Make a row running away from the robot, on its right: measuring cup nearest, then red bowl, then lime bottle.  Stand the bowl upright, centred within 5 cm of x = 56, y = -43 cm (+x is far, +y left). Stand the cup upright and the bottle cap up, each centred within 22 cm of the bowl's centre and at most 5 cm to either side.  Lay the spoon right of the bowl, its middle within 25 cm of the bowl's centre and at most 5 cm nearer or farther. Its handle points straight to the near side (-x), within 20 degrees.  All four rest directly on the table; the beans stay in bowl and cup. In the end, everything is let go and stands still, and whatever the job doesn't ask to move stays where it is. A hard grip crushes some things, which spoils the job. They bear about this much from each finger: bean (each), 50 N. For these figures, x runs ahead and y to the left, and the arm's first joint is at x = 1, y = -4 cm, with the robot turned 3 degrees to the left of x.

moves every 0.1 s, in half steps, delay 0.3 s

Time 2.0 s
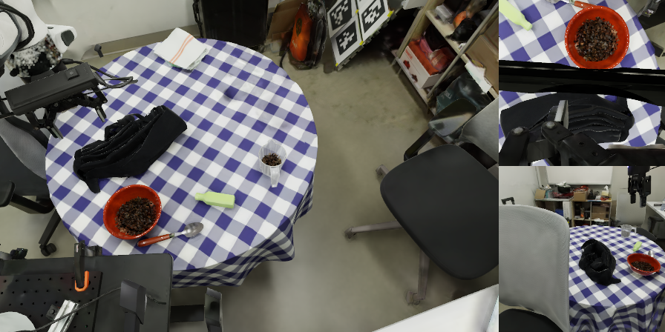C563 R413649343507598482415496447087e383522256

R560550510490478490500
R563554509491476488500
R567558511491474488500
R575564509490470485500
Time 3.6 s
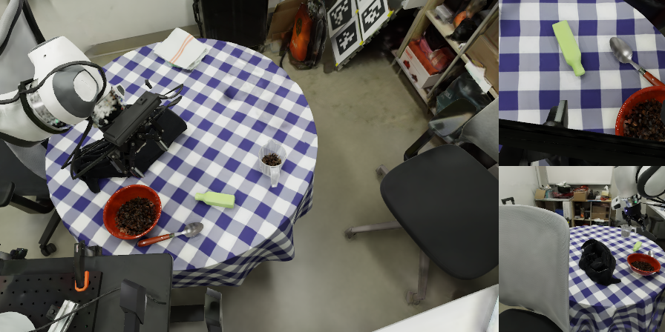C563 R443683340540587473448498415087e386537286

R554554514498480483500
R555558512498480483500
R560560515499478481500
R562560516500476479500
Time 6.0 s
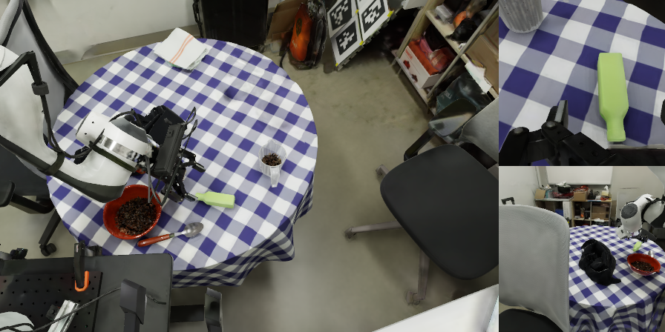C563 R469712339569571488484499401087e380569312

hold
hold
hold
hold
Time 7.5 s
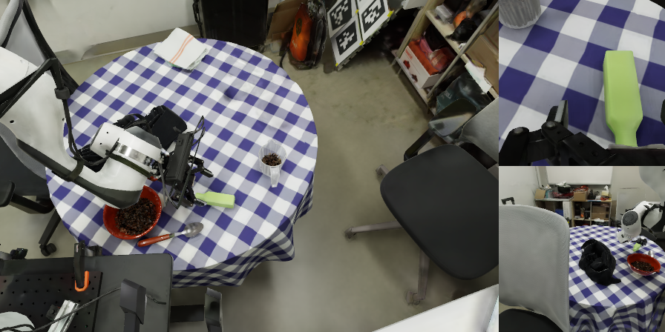C563 R474722339570571489485500401087e382580316

R507514504
R505510503
R504508500
R504508500
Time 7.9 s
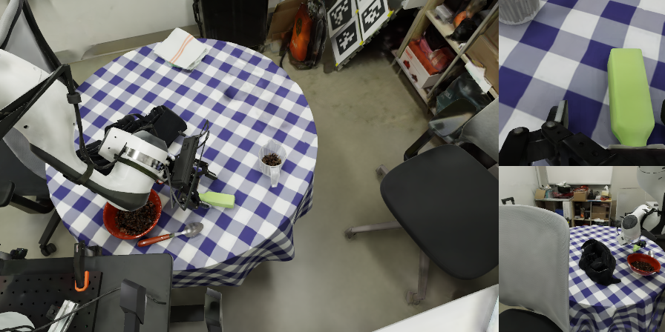C563 R477726339570570489485500401087e384585317

R503506499501502503460
R503506499501502503460
R500506500499500502460
R497506501499500502460
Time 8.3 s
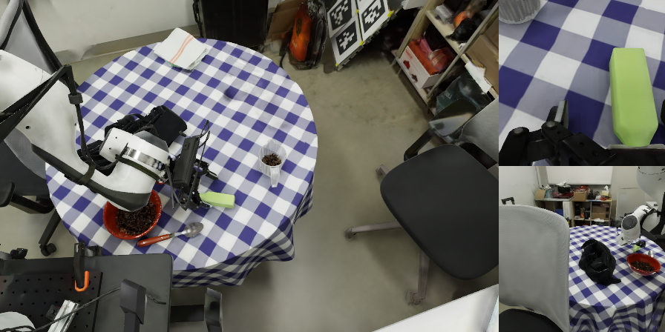C563 R477726339570570490486500401087e384585317

R495504502499500502460
R496502500500500500460
R498498499498500499460
R500498500498500499462
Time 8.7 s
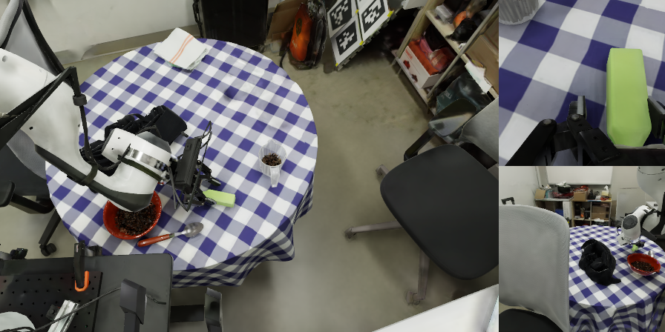C563 R478727339570571489485500401052e385586317

R500484500498500499469
R501472498498500499470
R501448498498500499470
R499424497
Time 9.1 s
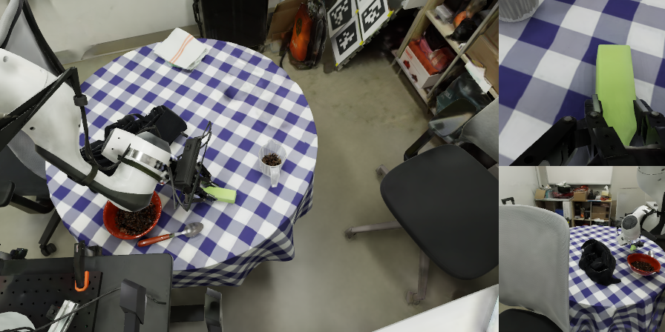C563 R477728339569571490485500401030e386585317

R499416493
R499414486
R494434481
R494452478
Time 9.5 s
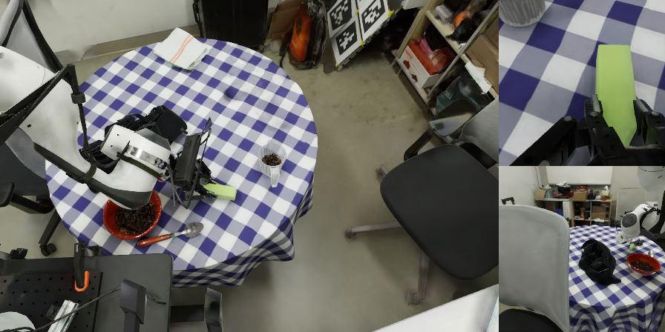C563 R478724341569571491485501401030e386583316

R492468477
R494476478
R494478481
R495478484
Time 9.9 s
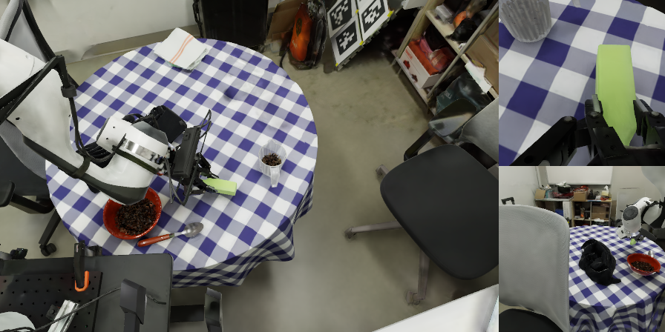C563 R478717342569572491485502401030e386577314

R495480488
R497482494
R497488496
R499496497
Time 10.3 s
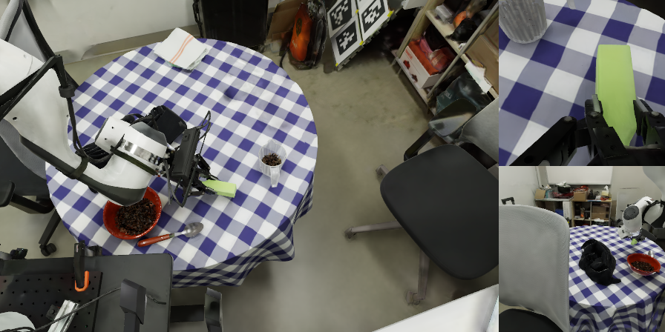C563 R478716340569571490485500401030e386575314

hold
R503504499
R504504502
R503504504
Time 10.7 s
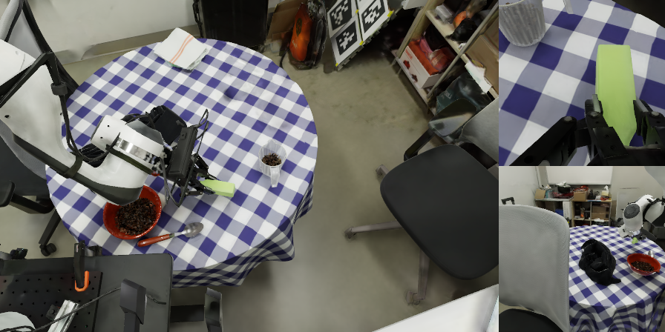C563 R477714339570571489485500401030e384573313

R503504504
R503504504
R503504504
R503504504
R503504504
R503488504502504505490
R502472505502508513490
R501452519505516523490
R494436531509524534490
R492426548513528543490
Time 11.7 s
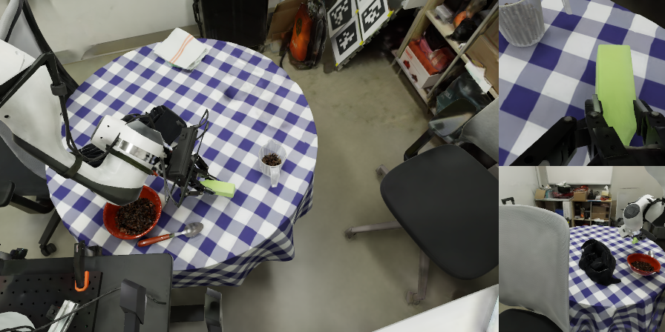C563 R477714339570571489485500401030e384573313

R489422562514530549490
R489424574517530548490
R487434582519530549490
R484448587520530547490
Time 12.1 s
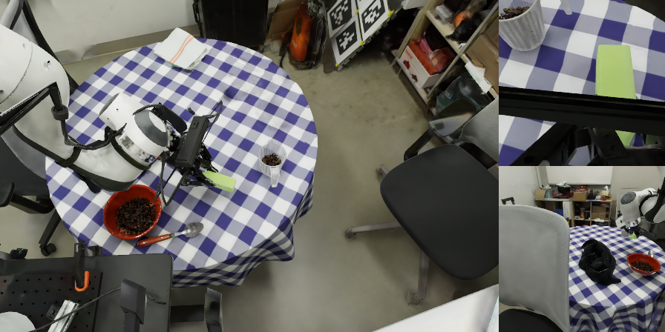C563 R478708344557581484473500404030e396563306

R481460592521530546490
R485470594522530544490
R486478597523530542490
R490488597525530541490
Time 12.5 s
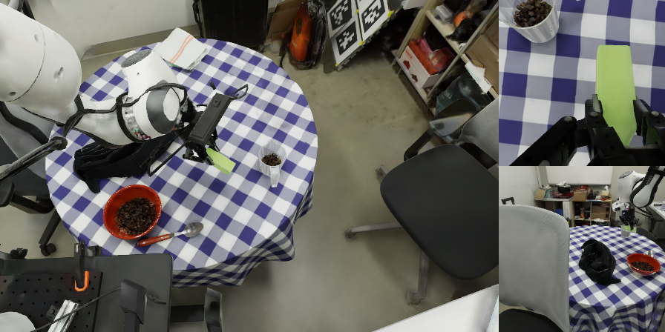C563 R477698354536592484459501409030e409555296

R492500598525530541490
R495514600528532540490
R497520601531532540490
R497528601532532538490
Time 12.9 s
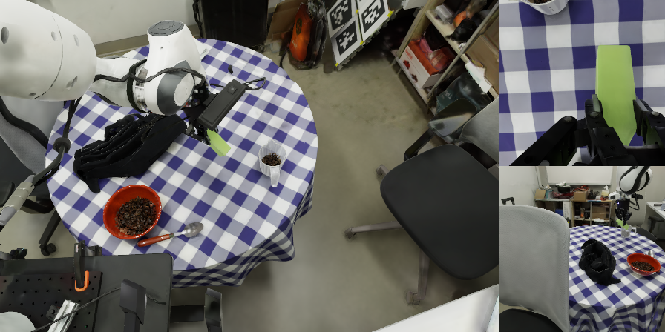C563 R475690368512599493444501417030e417556292

R498532599533532539490
R498536599534532537490
R500538600535532535490
R503542599539532533490
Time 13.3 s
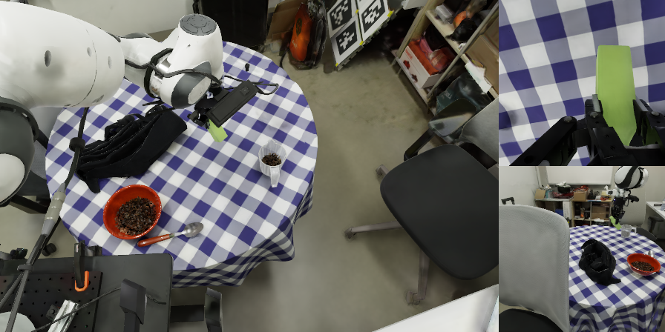C563 R474691381494600508431501428030e425563291

R503546602543534530490
R506552601544534528490
R507556600545534527490
R508562598544534524490
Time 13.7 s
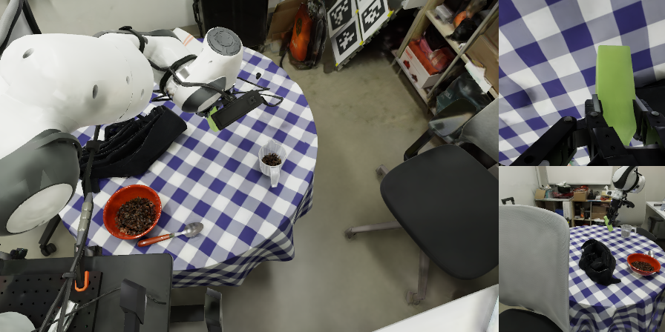C563 R473694393479594526421499439030e432572290

R509564592543534521490
R512554570533526516490
R514552558528522511490
R514548549523520508490
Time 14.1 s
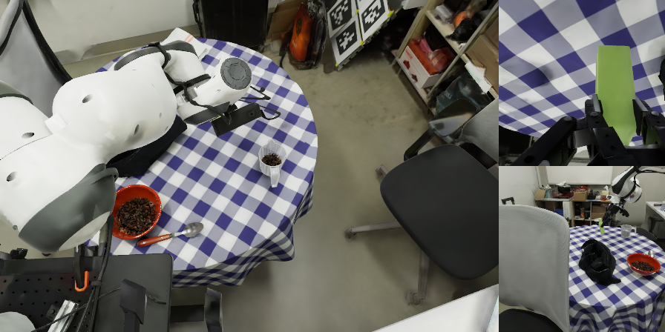C563 R472699404474585545413499450030e437583289

R513540543519518506490
R511540534516514504490
R511538526511512504490
R511536522510510503490
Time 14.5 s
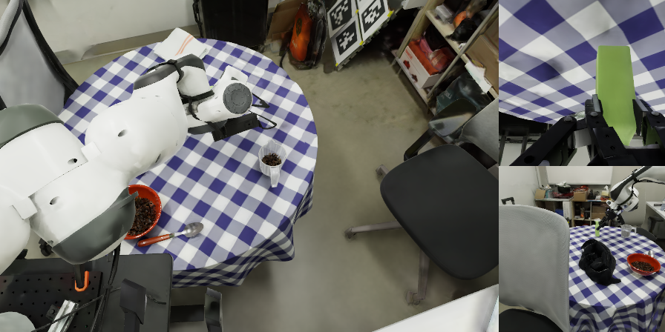C563 R472707412474576560408499460030e440596289

R509530516508508502490
R508528514506508501490
R508528511506506501490
R508530511504506500490
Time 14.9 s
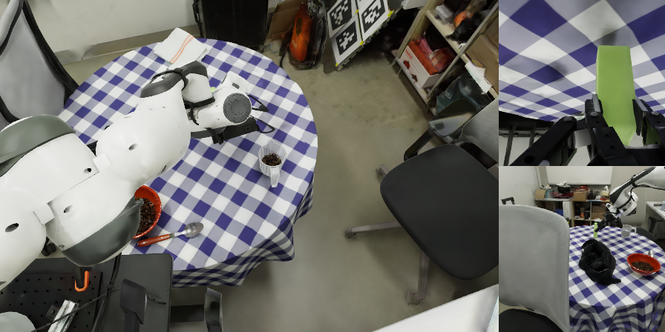C563 R472711415474573563407499463030e440602289

R506526510504506500490
R504526509504506500490
R504524509
R504520509
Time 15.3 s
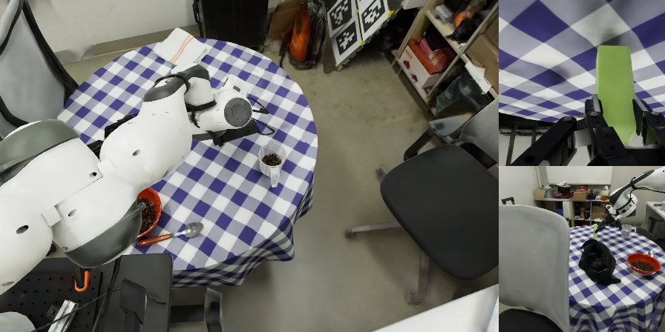C563 R473713416474572565407499464030e440605289

R504518509
R504516509
R502514508
R502514508
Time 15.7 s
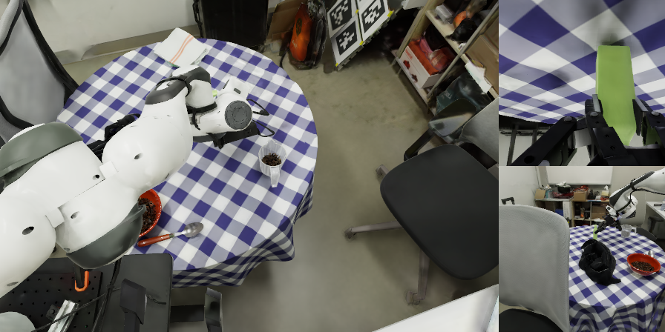C563 R473715416474571565407499464030e440606289

R502514508
R501514507
R502510505
R500506504
hold
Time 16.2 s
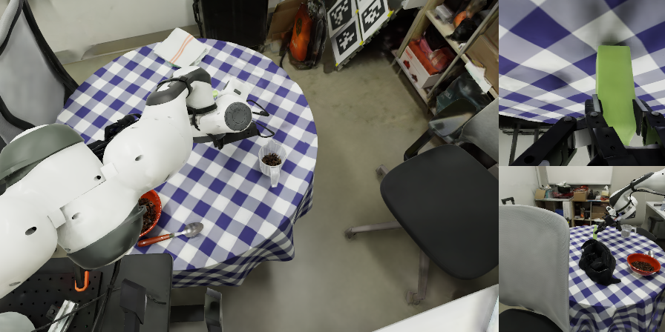C563 R473715416475571566406499465030e439608289

hold
R499504497
R499504497
R499504497
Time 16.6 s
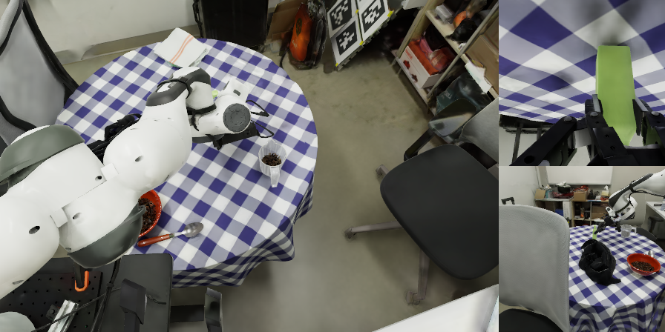C563 R473716417476570567406500466030e439609290

R499504497
R499504497
R499504497
R499504497
R499504497
R499504497498498499530
R499504497498498499530
R499504497498498499530
R499502497498498499529
R503496499500500500521
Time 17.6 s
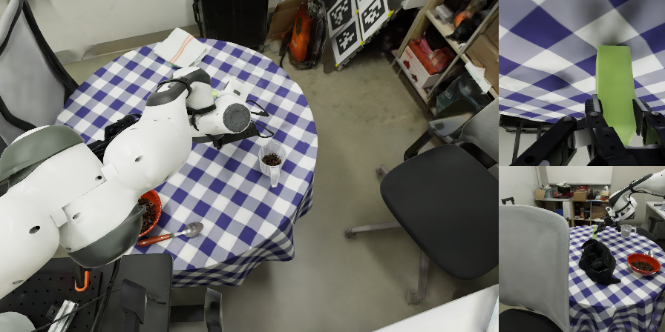C563 R473716417476570567406500466030e439609290

R505488503500500500512
R507484504
R503488504
R499490502
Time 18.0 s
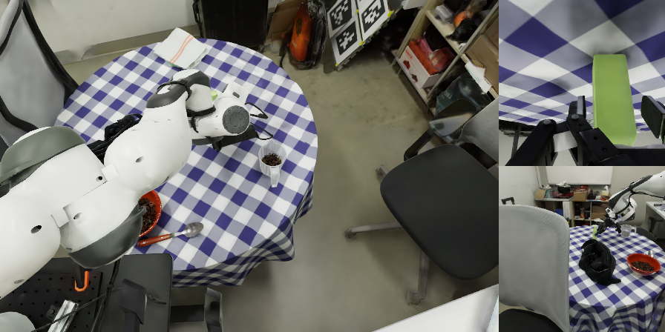C563 R473718416476571566406500466058e439610290

R496494500
R495494497
R496496495
R496496495
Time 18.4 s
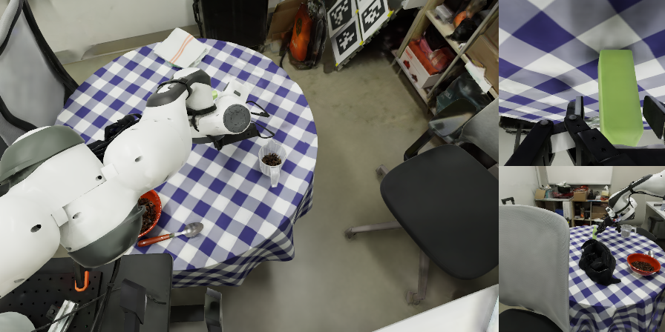C563 R474717417477571567406501466060e438610290

R496496495
R500480484
R506464472
R523440442490500497500
R538420414481502494500
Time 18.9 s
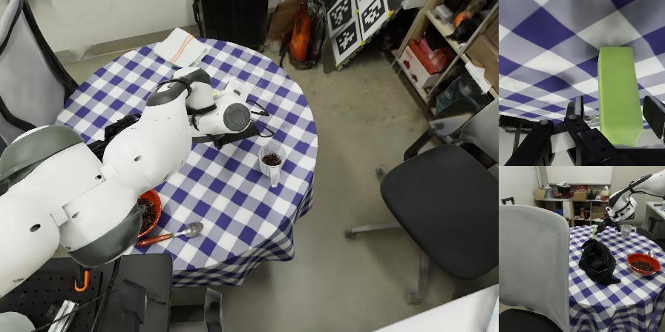C563 R474716417476571567406501466060e439609290

R544424399474502490500
R542432393468502487500
R535446394466502486500
R518464417472500489500
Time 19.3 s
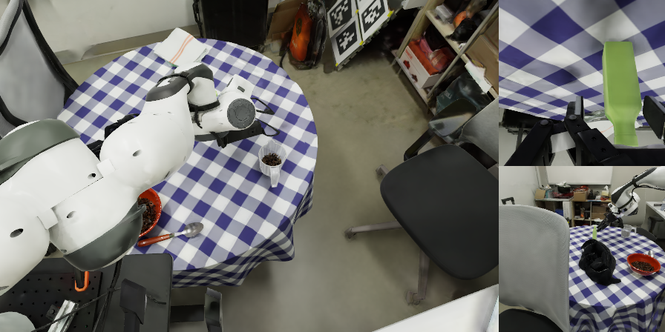C563 R477711414477572565406501466060e441602288

R517476418470500488476
R522482418468500487476
R528482415465500485478
R517486439474500488487
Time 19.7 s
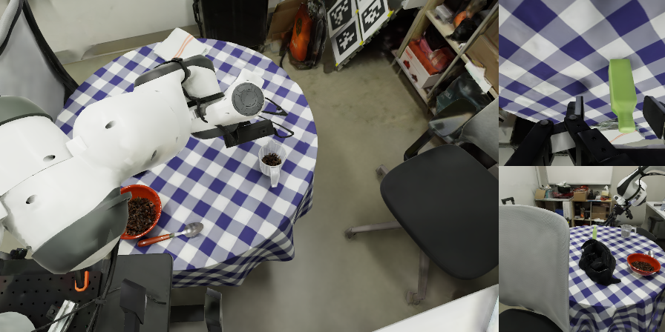C563 R487700400484582554406503467059e441585285

R520488438473500487500
R523494433471498486500
R531498423467498484500
R533502418466498484500
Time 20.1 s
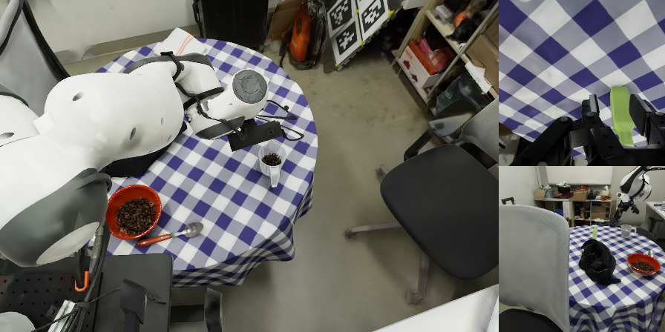C563 R492698390489590543405504468036e438577285

R534504421466498484500
R529508427469498485500
R514508449476498489500
R509510459480498491500
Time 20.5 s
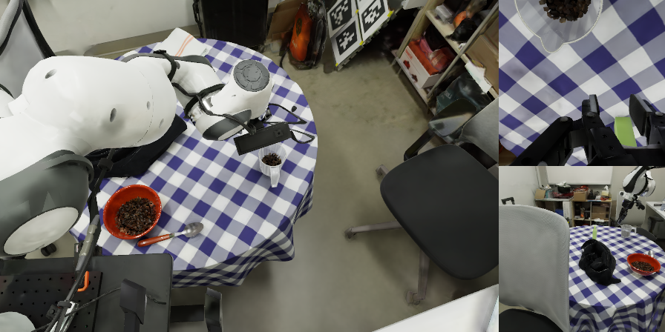C563 R500697377497596527406506467035e435572287

R505512466481498492500
R503512470484496491500
R502512476488496493500
R497512480489496494500
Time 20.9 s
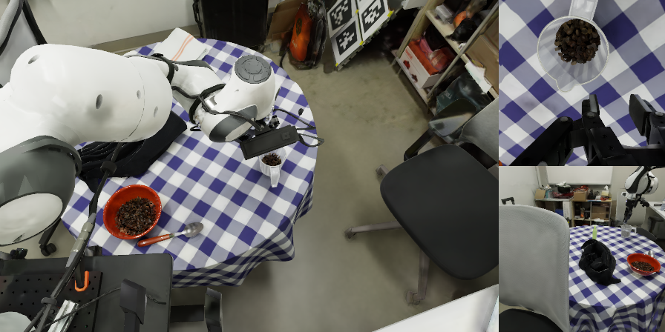C563 R506697368503599515406508467035e433570288

R493512487490496497500
R490512490492496498500
R490512492492496498500
R492512493492496498500
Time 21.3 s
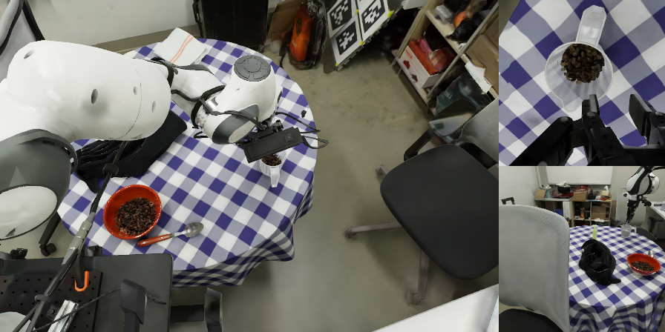C563 R509698363507599510406509466035e432570289

R493512492492496498500
R490512497495496497500
R486510504
R485510507
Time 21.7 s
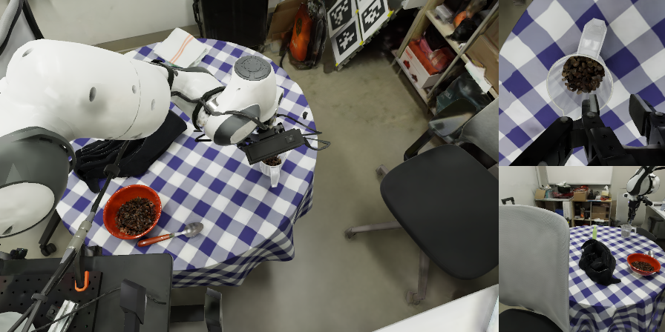C563 R511698360508600506407510466035e431570290

R484510509
R484510509
R484512509
R485510507
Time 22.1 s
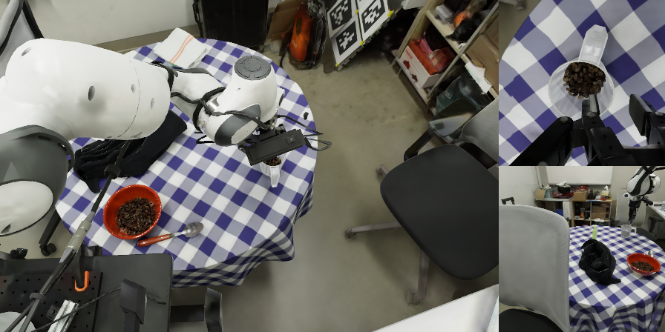C563 R511698359509600504407510466035e431570290

R487508507
R495506504
R500504504
R503502504
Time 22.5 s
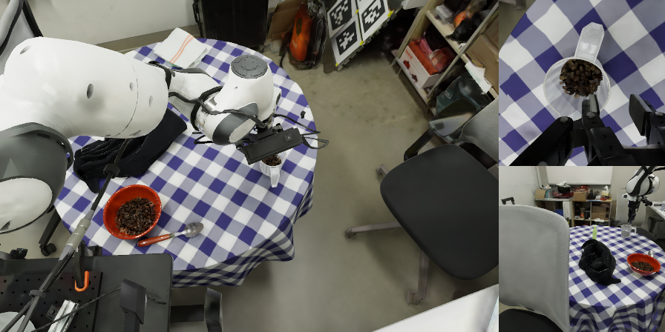C563 R510699360509600503407510464035e430570290

R503502504
R503502504
hold
hold
